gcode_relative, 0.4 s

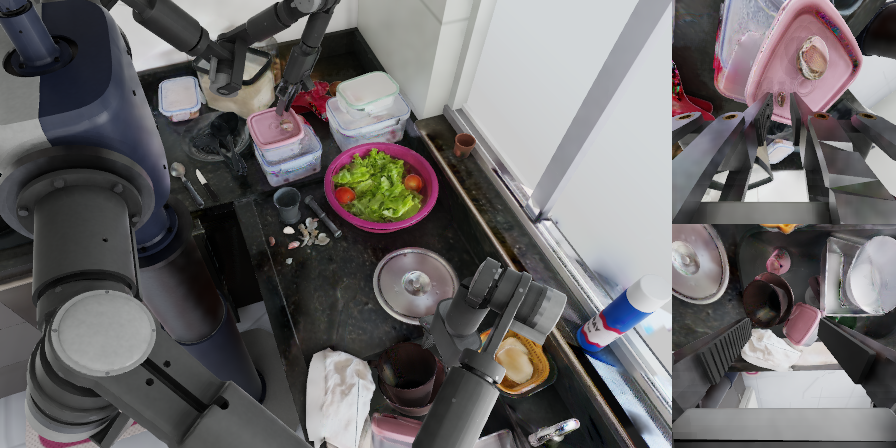R 453 -416 218, 0 0 -100, -2 -100 0, 73. L 377 353 227, -38 8 -92, -76 -59 26, 19. Camera 185 -616 1068, 19 54 -82, 94 -33 0

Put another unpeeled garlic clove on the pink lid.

T1 G91 G1 X0.0 Y0.0 Z0.0 A0.0 B0.0 C0.0 S74.7
T2 G91 G1 X7.4 Y-12.8 Z38.2 A0.2 B-0.1 C0.1 S20.9
